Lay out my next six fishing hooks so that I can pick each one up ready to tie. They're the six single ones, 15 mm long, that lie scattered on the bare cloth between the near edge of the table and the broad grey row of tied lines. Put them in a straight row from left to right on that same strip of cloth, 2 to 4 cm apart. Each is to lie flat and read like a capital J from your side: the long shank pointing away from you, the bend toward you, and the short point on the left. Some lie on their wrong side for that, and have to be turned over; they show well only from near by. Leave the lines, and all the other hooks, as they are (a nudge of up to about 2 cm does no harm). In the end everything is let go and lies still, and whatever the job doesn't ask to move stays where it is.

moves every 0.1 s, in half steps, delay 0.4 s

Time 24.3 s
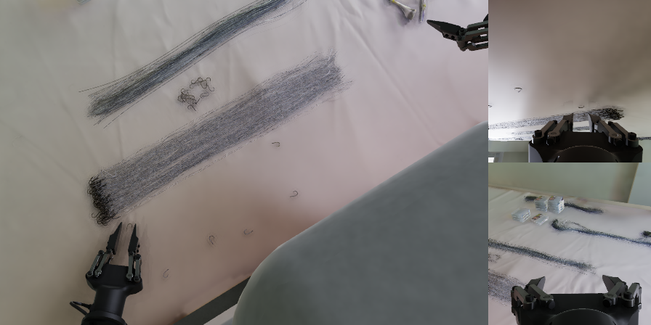C579 R575717357436558550561499579090e610700233 L449767275509549587401500510025e425673147

L503496499491450409500
L498498499490448411500
L500498500491448409500
L500498500491448409500
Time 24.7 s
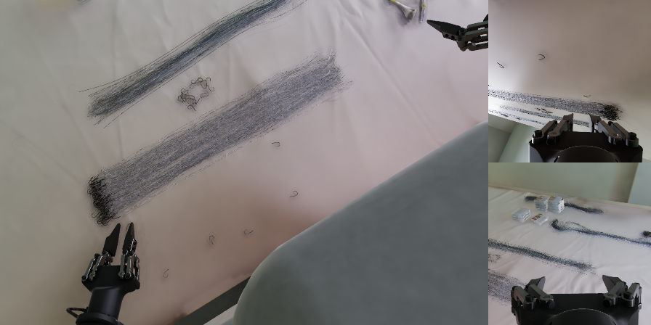C579 R575717357436558550561499579090e610700233 L450764275510549587412545485025e423670146

L498498499491450409500
L500496500491450409500
L498498499490448411500
L498498499490448411500
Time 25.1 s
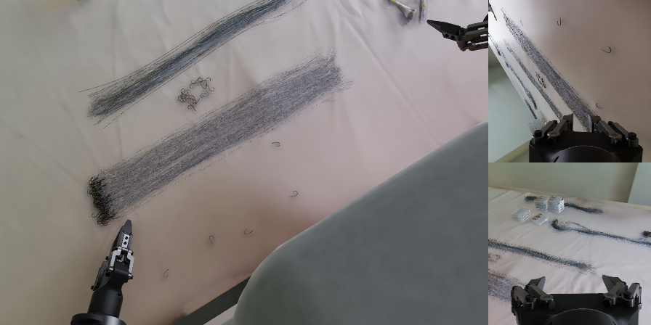C579 R575717357436558550561499579090e610700233 L450764275509549587470585456025e429672143

L498498499490448411500
L496498500490448411500
L498498499491450409500
L497498498492450410500
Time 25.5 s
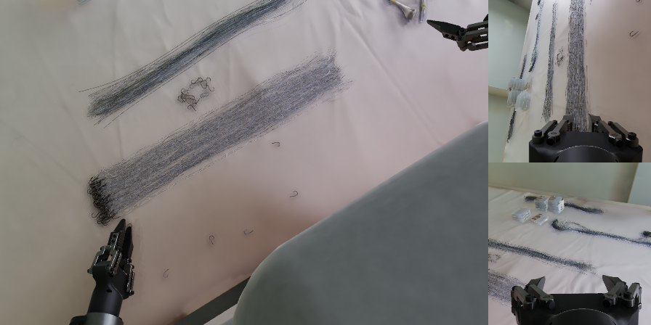C579 R575717357436558550561499579090e610700233 L451764275510549587546575453025e436674140

L495502497490448411500
L495510493476474454500
L494514494467504492500
L495504504466516506500
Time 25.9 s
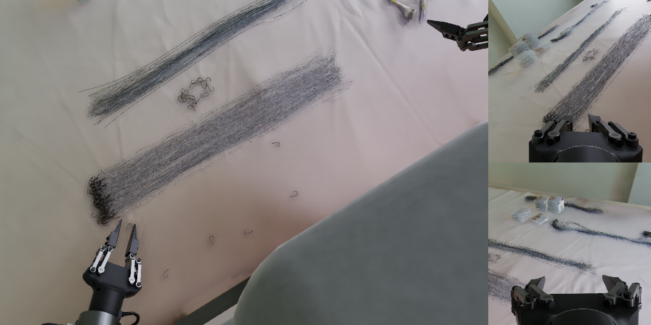C579 R575717357436558550561499579090e610700233 L451762276511548587595522477025e444677138

L497504505470514508500
L501502505481510505500
L501502503479512504500
L499508497470514508500
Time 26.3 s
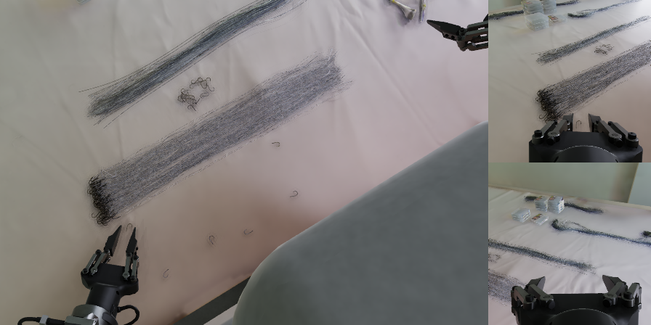C579 R575717357436558550561499579090e610700233 L450766274514564575599499483025e444679139

L497504505473514510500
L501504505480512507500
L499510502480510507500
L499506502485508505500
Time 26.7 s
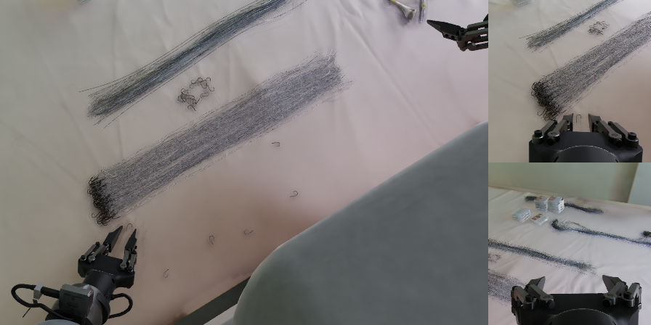C579 R575717357436558550561499579090e610700233 L450768274516578560597499475025e434680146

L487508490490506508500e418452545
L502506492
L500504496
hold
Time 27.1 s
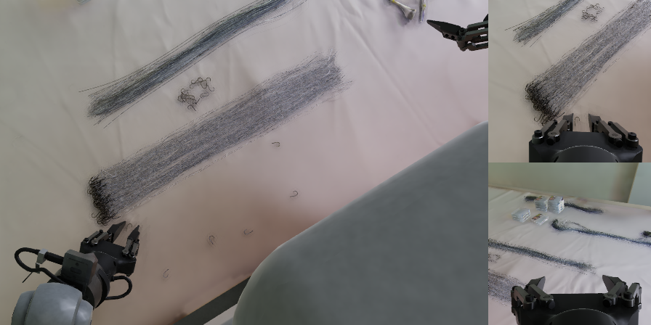C579 R575717357436558550561499579090e610700233 L450769275516586549595500469025e421679156

hold
hold
hold
hold
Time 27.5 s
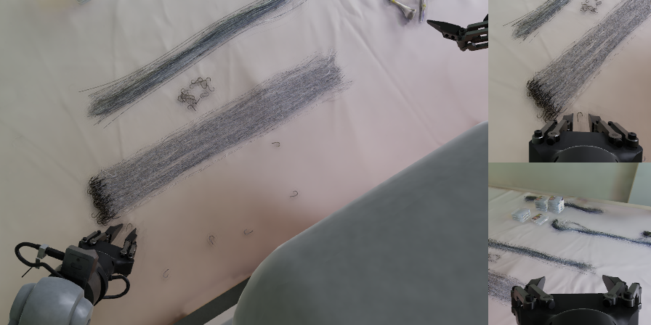C579 R575717357436558550561499579090e610700233 L450770274516587547595500468025e414675160

hold
L499506502
L501512505
L501514505
L502514504e487494514
L500510500e480488514
L497506498
L496506495499500502482
L496506495497500501482
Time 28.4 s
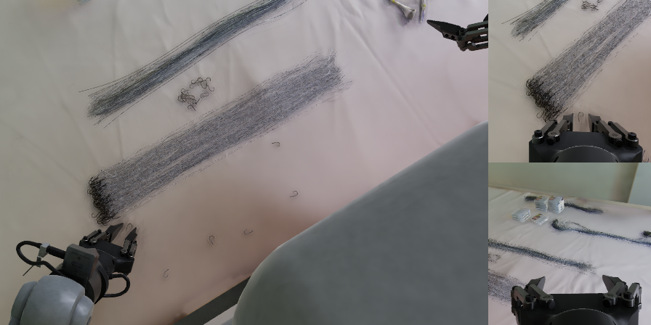C579 R575717357436558550561499579090e610700233 L451772275516586548595499468025e413676161

L496506495497500501488
L497504498
L498504499
L498504499
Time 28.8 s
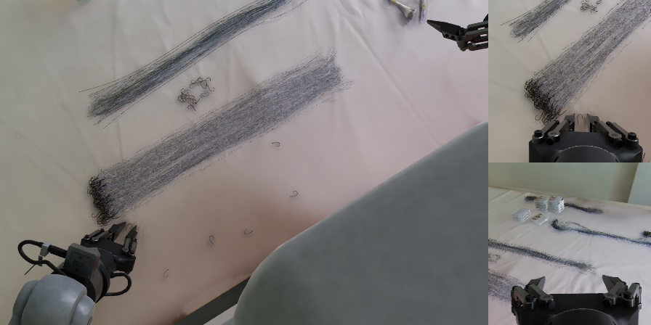C579 R575717357436558550561499579090e610700233 L451772275517586547595499468009e412675163

L498504499
L498494499
L499486497
L515476497e484482504
L537466501e485484505
L534474501
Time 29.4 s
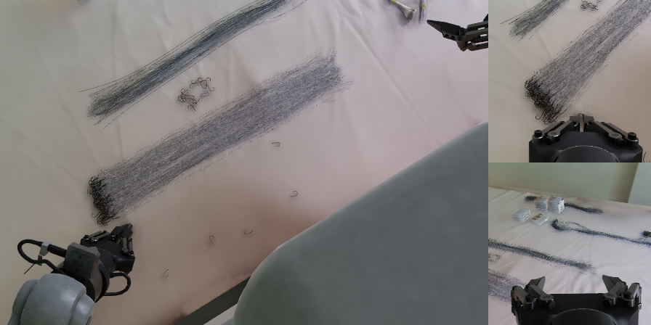C579 R575717357436558550561499579090e610700233 L450773275516587547595500468008e411674163

L519484504
L504492505
L504492505
L505494503
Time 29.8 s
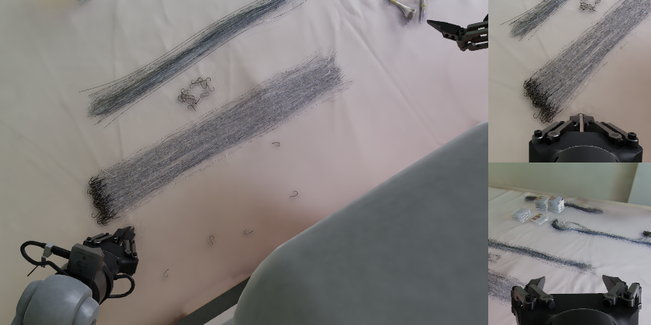C579 R575717357436558550561499579090e610700233 L454769274516587546595500468008e409673164

L505494503
L505494503
L503496502
hold
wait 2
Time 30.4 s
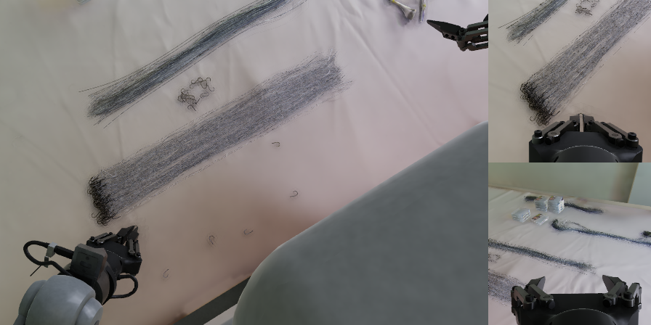C579 R575717357436558550561499579090e610700233 L454768274516587547595500468008e409672164

L502496501500518500500
L504494500500534500500
L497496501501538503500
L504500498500538500500
L505502499500538500500
L503504499501538503500
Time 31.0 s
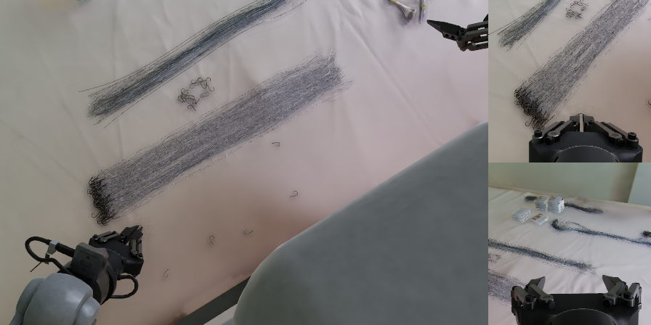C579 R575717357436558550561499579090e610700233 L455767275523587545590499456008e407671166

L505504499499540502500
L507504500499540502500
L507502504502538501500
L508504502500538500500
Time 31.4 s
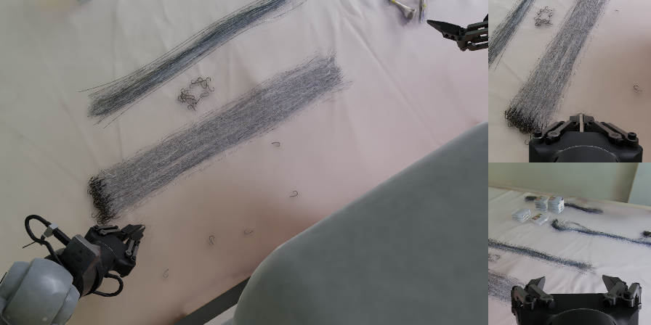C579 R575717357436558550561499579090e610700233 L458766274534586537574500432008e403668171

L506504501500538500500
L507504504500538500500
L508504502499538502500
L510504503499540502500
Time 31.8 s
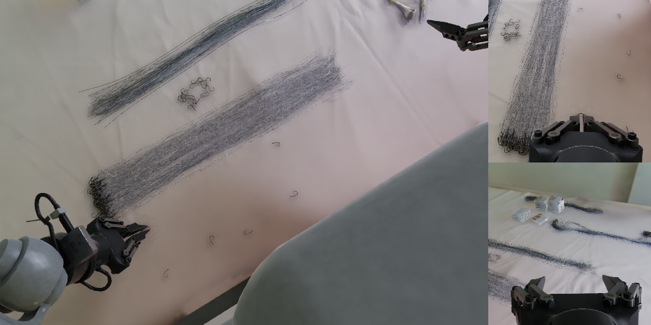C579 R575717357436558550561499579090e610700233 L460766273544586525551500414008e400670178

L508502502500540500500
L507504504500538500500
L508504502502538501500
L511504502502540501500
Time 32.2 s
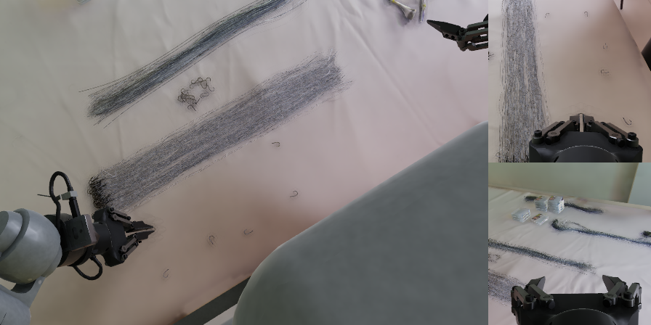C579 R575717357436558550561499579090e610700233 L462766272549587511523499403008e399672186

L509504501499540502500
L510502503500538500500
L511502504500538500500
L508504502499538502500
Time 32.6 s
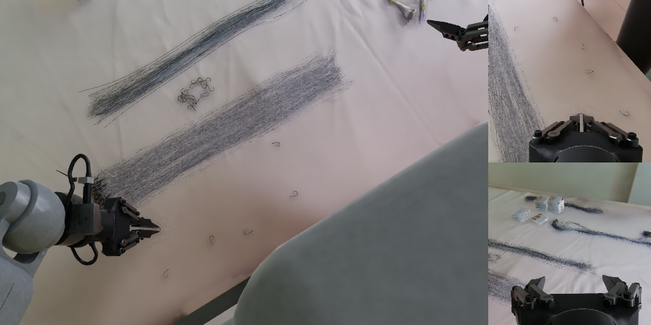C579 R575717357436558550561499579090e610700233 L464766272550587497494500400008e399675195

L511504504500540500500
L511504502500540500500e498492563
L511504502500540500500e496484567
L508504502499540502500
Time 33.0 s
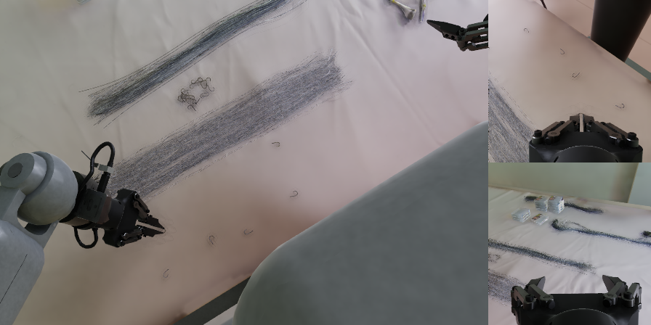C579 R575717357436558550561499579090e610700233 L466766272547587483466500406008e400677206

L509506501499540502500
L512506500500540500500
L509510501500538500500e505478568
L508512502502538501500e503470574
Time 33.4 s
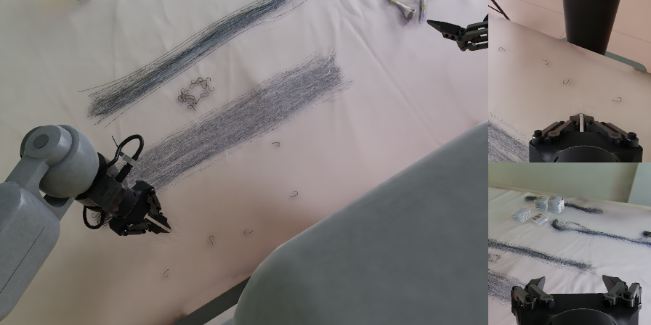C579 R575717357436558550561499579090e610700233 L468767272540586470440500420008e401677218

L501514503501536503500
L503516499499530502500
L502516501499524502500
L499510502499514502500e501470542
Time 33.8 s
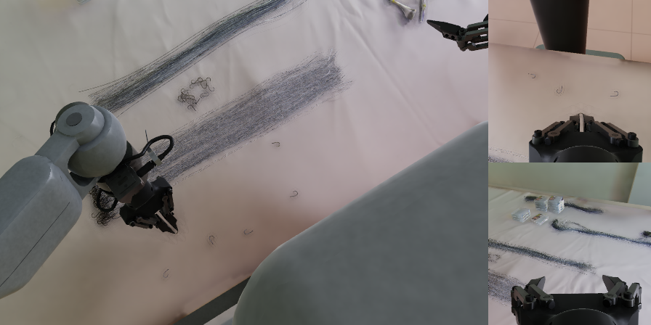C579 R575717357436558550561499579090e610700233 L470768272530587460420501440008e403676229

L501510503e495460541
L492510502
L497512498
L500512500e499476522
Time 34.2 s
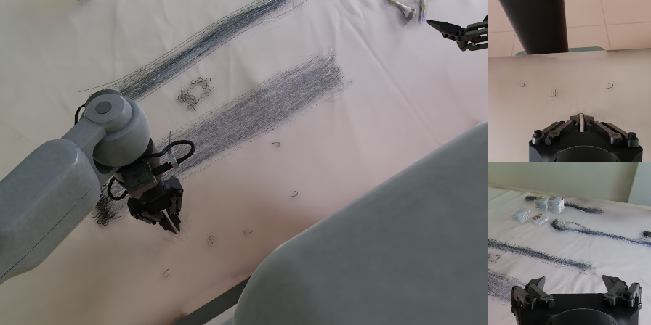C579 R575717357436558550561499579090e610700233 L472770271523586455411501455008e404674237

L502508501500500500519e499476522
L495504501501500503519
L499502502500500500514
hold
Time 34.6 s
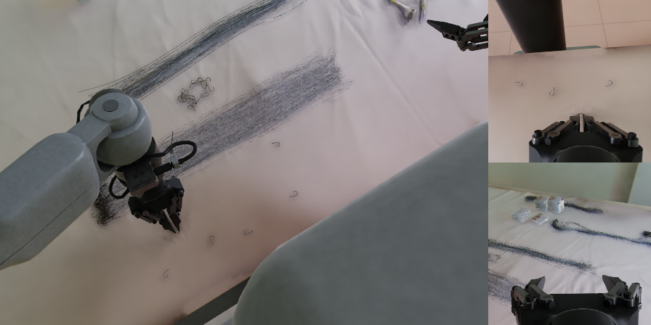C579 R575717357436558550561499579090e610700233 L472772271523586455411500455008e404669242

L498504499
L498504499
L497504501
hold
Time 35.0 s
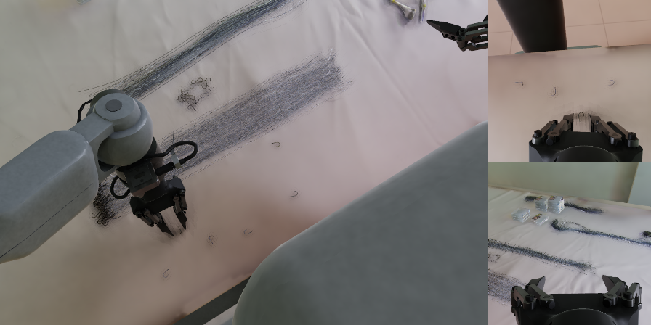C579 R575717357436558550561499579090e610700233 L471772272523587455410500456025e404667244

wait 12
L498488499
L498474499
L512472512500484500500e488466509
L525478524503468499500e489470507
L537488536502464501500
L553492540500462500500
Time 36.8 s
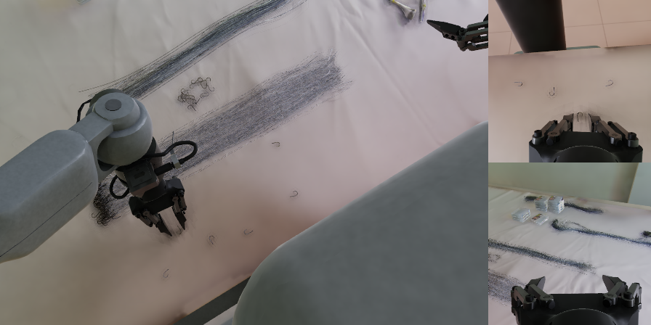C579 R575717357436558550561499579090e610700233 L471770271522586455411499455025e403666244

L561494550501462498500
L559496550499462497500
L559498550499462497500
L560500551501462498500
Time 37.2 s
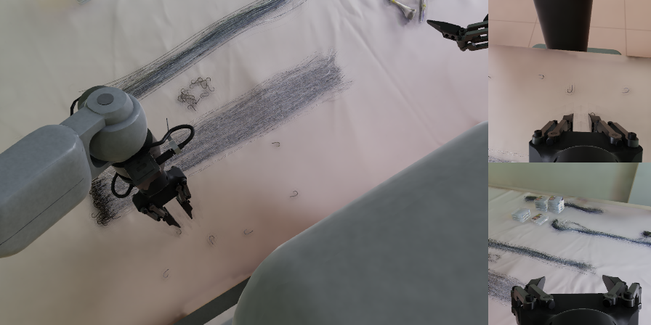C579 R575717357436558550561499579090e610700233 L478767278532587462425499434025e403663245

L561500550501462498500
L561500547501462498500
L561500547501462498500
L562500548499464497500
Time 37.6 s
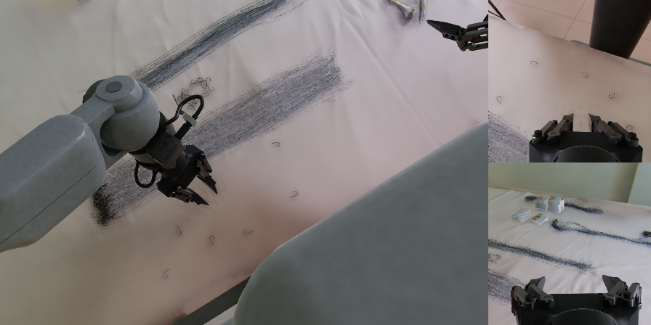C579 R575717357436558550561499579090e610700233 L489767288541587473446499416025e406667247

L561500547499464497500
L553500545501466498500e530542497
L539500528500478500500e522536494
L535500523499480497500
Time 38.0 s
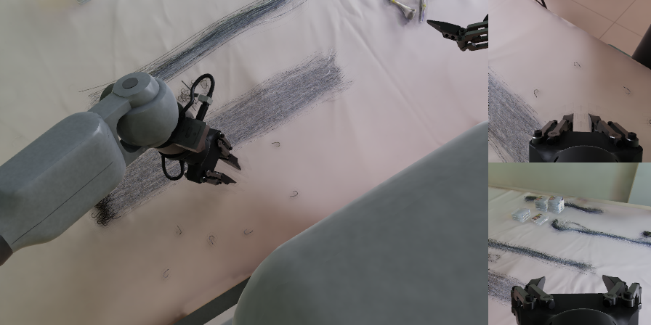C579 R575717357436558550561499579090e610700233 L501767298547587486471500404025e410672248

L530502524501478498500
L526504520501480498500
L526500515499486497500
L519498507499492497500
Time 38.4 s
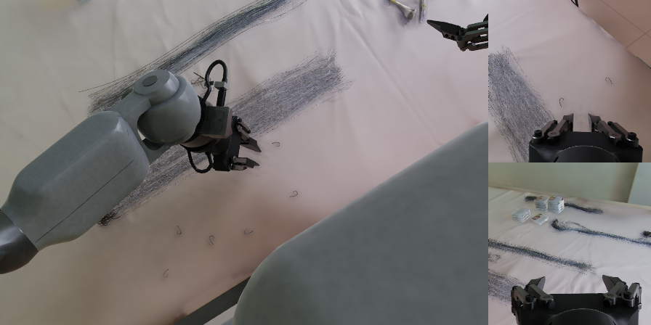C579 R575717357436558550561499579090e610700233 L509767305549587495491500400025e414679248

L514500508501490498500
L512504507500488500500
L515502506500488500500
L517502507501488498500
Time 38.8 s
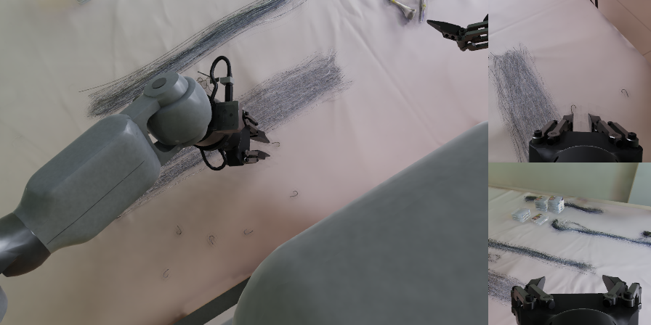C579 R575717357436558550561499579090e610700233 L513768309550587500502500400025e416682247

L518500506500490496500
L516502505499490497500
L511500504500492500500
L511498502
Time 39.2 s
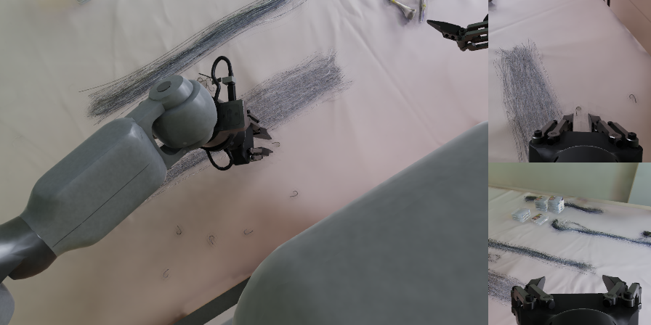C579 R575717357436558550561499579090e610700233 L514769311549587505511500401025e418684246

L509496501
L506496501
L506498501
L506498501
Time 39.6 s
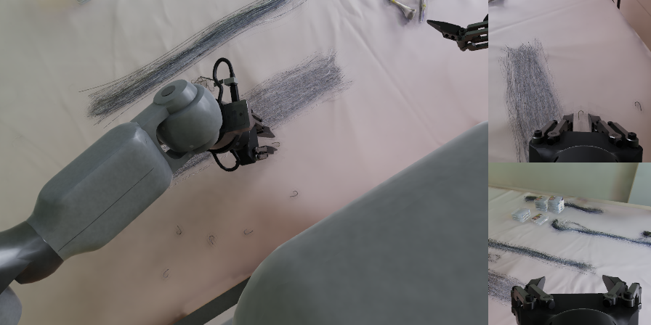C579 R575717357436558550561499579090e610700233 L515770311548587507516500401025e419686245

L504498500
hold
hold
L503506499
L504512498
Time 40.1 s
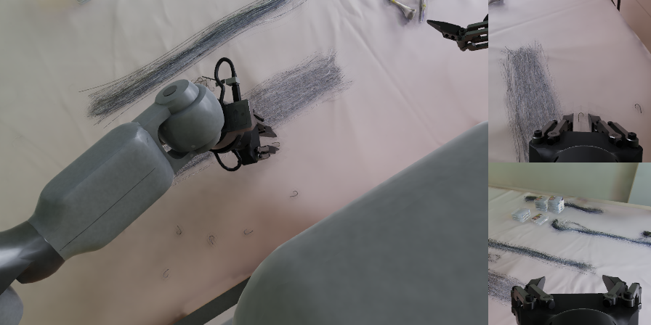C579 R575717357436558550561499579090e610700233 L516770311549587508516500401025e419686245

L501516498
L498518499
L497512501
L498508499
L497506501500500500483
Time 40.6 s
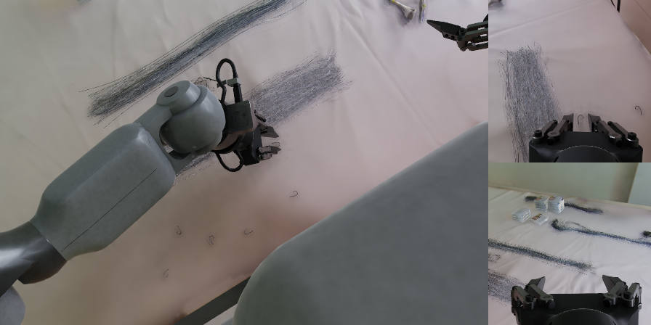C579 R575717357436558550561499579090e610700233 L517771311549587508516500401025e420687245

L497504501500500500483
L496504500500500500488
L496502500
L497502501
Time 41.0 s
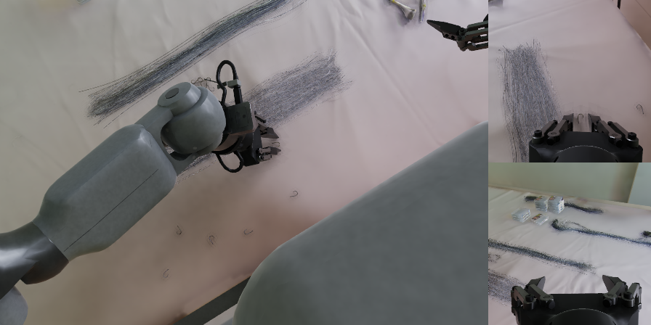C579 R575717357436558550561499579090e610700233 L517772311550587508516500401021e420687245

L496502500
hold
L498494499
L498484499
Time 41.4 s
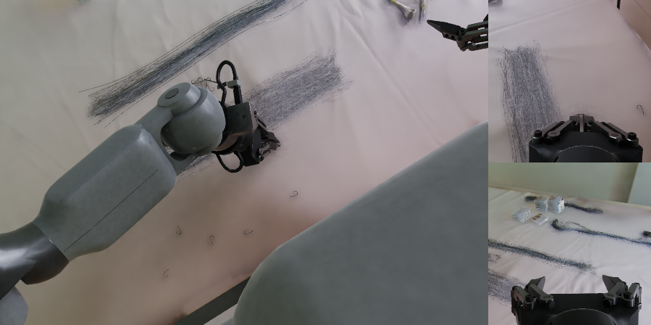C579 R575717357436558550561499579090e610700233 L517773311550586508516500401008e420687245

L492474486
L489466475
L493478480
L503486495e491488504
L503492502e497490510
L501496503
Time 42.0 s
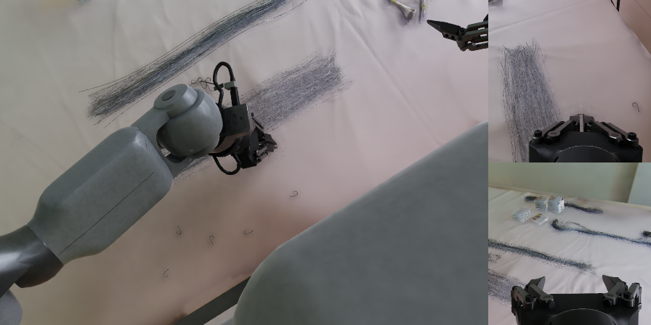C579 R575717357436558550561499579090e610700233 L514770308549587508516499401008e418686244

L504496500
L504496500
L503496499
hold
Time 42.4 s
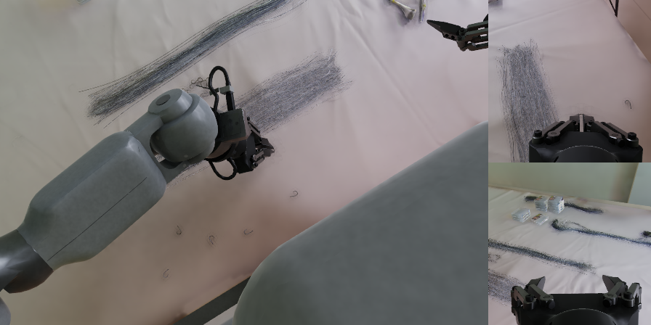C579 R575717357436558550561499579090e610700233 L514768308549587508516500401008e416685243

hold
hold
hold
L498498496500516500500
L496494491500530500500
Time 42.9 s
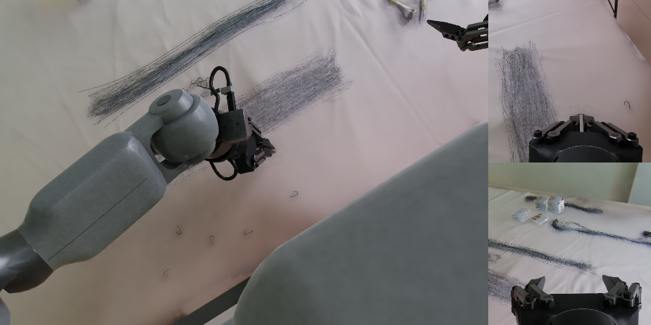C579 R575717357436558550561499579090e610700233 L515768308550587508516500401008e416684244

L488496493501536503500
L485500486501536503500
L485502486501536503500
L484504484499536502500
L486504485499536502500
L483504485501536503500
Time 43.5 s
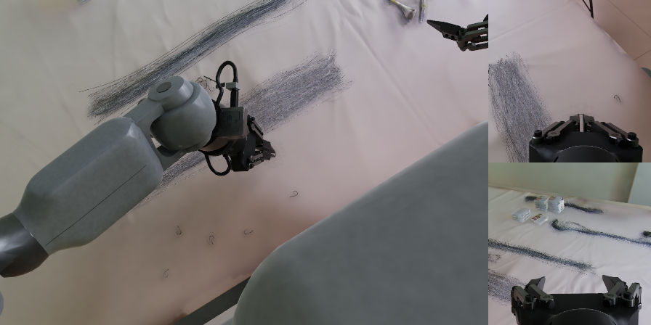C579 R575717357436558550561499579090e610700233 L514766304550586495491500400008e416679250

L485504486502536501500
L486504485500536500500e515498518
L484504484499536502500e518500520
L488504484499536502500
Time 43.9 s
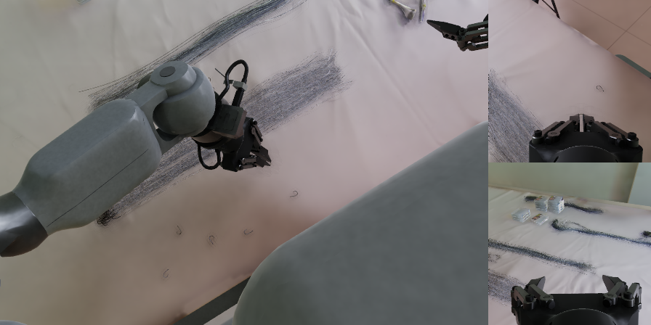C579 R575717357436558550561499579090e610700233 L512766300547586482465500406008e417675255

L488506484501538503500
L486506485502536501500
L487508486500536500500
L486512487499536502500
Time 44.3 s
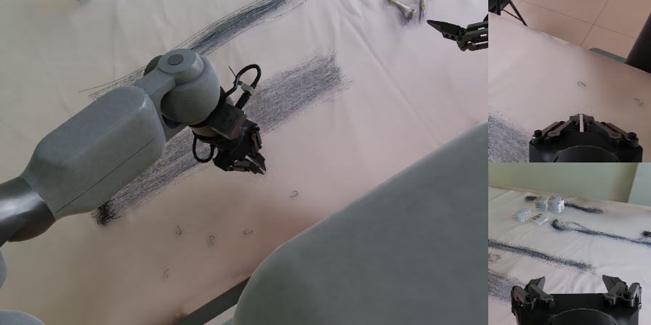C579 R575717357436558550561499579090e610700233 L509767296541586470441500420008e420673260

L491516492501532503500
L491516495501526503500
L493514496499522502500e522484527
L496510500500514500500e515482522
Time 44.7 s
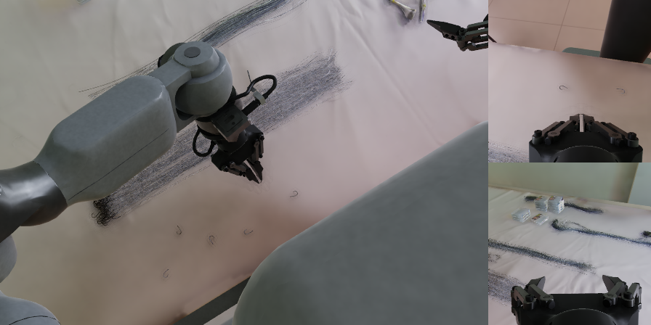C579 R575717357436558550561499579090e610700233 L507768292531586460421500439008e424672265

L494510503
L495512501
L496512502
L500514500
